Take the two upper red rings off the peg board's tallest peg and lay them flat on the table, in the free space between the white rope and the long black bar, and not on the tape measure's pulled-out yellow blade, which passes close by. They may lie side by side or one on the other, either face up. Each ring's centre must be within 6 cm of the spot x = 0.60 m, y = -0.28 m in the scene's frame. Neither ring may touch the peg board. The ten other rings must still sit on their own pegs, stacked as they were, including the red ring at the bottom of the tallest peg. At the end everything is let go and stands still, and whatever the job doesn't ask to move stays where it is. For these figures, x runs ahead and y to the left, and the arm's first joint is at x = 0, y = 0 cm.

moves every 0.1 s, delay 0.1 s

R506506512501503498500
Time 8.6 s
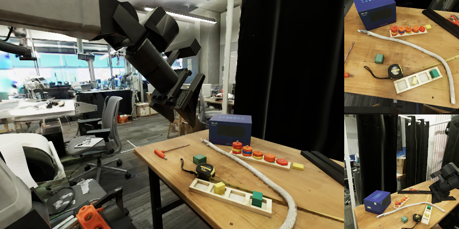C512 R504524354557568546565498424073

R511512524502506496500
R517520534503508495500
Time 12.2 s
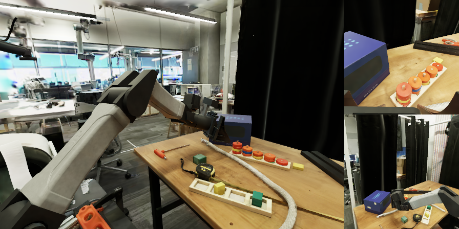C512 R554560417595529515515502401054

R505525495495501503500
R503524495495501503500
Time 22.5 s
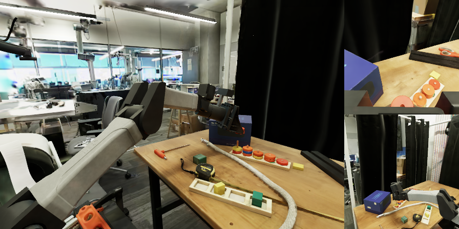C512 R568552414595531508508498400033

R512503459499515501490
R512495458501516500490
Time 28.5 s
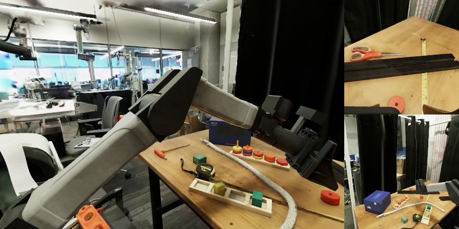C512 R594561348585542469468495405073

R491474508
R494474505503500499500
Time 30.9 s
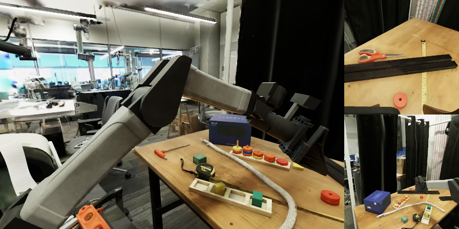C512 R591554350585543470468497405073

R501498501
R501498500
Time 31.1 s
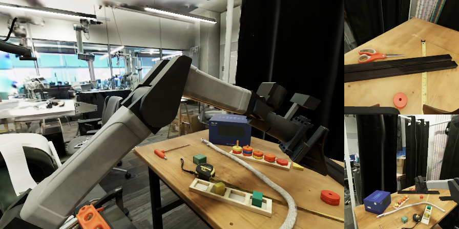C512 R591554350585543470468497405073

R501498500
R501498501
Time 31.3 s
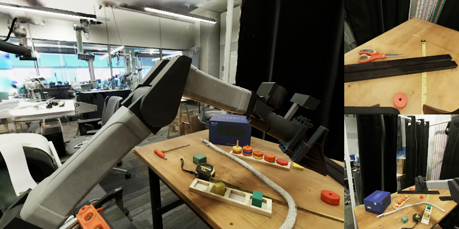C512 R591554350585543470468497405073

R501498501
R501498500
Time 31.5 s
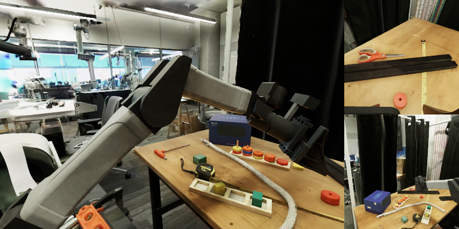C512 R591554350585543470468497405073

R501498500
R501498501
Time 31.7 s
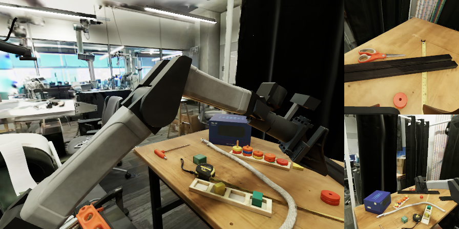C512 R591554350585543470468497405073

R501498501
R501498501
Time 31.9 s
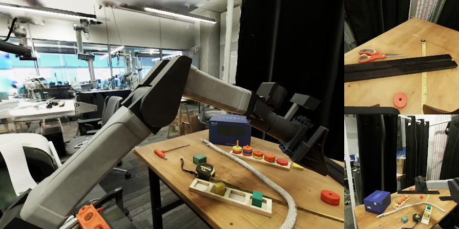C512 R591555350585543470468497405073

R501498500
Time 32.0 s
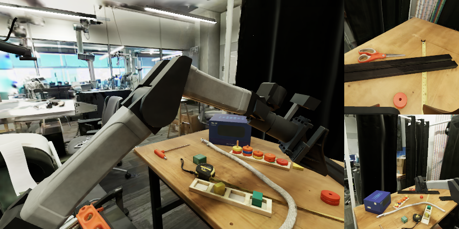C512 R591555350585543470468497405073

done
